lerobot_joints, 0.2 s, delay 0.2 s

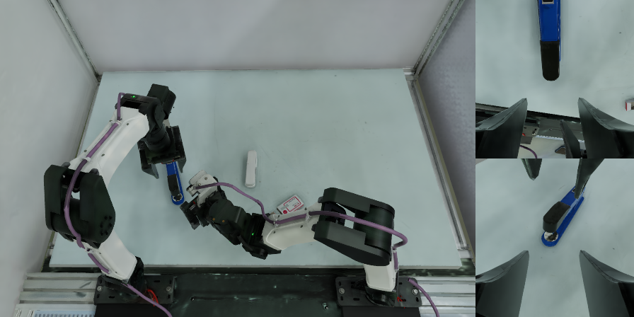R joints 73 110 53 43 25 7, 213 160 113, 67 71 -22, 73 -68 0, 60. L joints -15 97 81 -69 -4 -29, 285 229 141, 11 3 -99, 27 -96 0, 59. Camera -170 3 961, 51 4 -86, 2 -100 -4
{"right_j1.pos": 72.6, "right_j2.pos": 110.4, "right_j3.pos": 52.6, "right_j4.pos": 43.1, "right_j5.pos": 25.5, "right_j6.pos": 7.5, "right_grip.pos": 69, "left_j1.pos": -14.6, "left_j2.pos": 96.8, "left_j3.pos": 80.9, "left_j4.pos": -68.6, "left_j5.pos": -3.6, "left_j6.pos": -29.2, "left_grip.pos": 68}

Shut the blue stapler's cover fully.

{"right_j1.pos": 72.4, "right_j2.pos": 110.8, "right_j3.pos": 52.8, "right_j4.pos": 43.1, "right_j5.pos": 24.8, "right_j6.pos": 7.2, "right_grip.pos": 69, "left_j1.pos": -14.5, "left_j2.pos": 96.6, "left_j3.pos": 81.1, "left_j4.pos": -68.7, "left_j5.pos": -3.6, "left_j6.pos": -29.7, "left_grip.pos": 69}
